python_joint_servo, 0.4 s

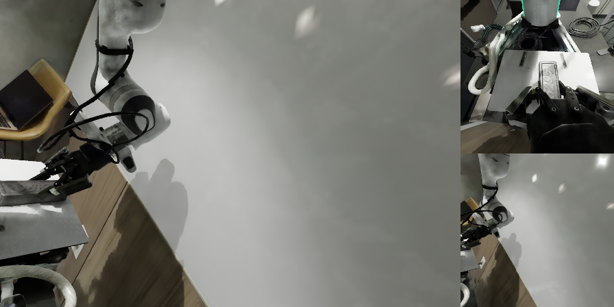R joints -3 27 9 -126 -3 110 4, 343 42 79, -68 -5 -73, -8 100 1, 47. Camera 138 -455 501, 84 49 -24, 53 -66 53
arm.servo_j([-0.055, 0.471, 0.154, -2.205, -0.060, 1.926, 0.073])
arm.gripper.move(0.047)

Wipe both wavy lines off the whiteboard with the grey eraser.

arm.servo_j([-0.056, 0.465, 0.155, -2.210, -0.058, 1.927, 0.071])
arm.gripper.move(0.006)
